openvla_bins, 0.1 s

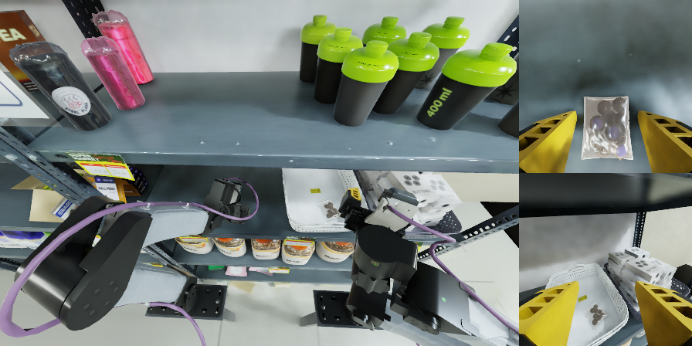R 262 58 427, 41 -67 61, 91 34 -24, 69. L -97 132 695, 16 8 98, 97 17 -17, 76. Camera 625, -2 -65 -76

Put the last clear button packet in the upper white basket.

128 128 128 128 128 128 193 128 128 128 128 128 128 180
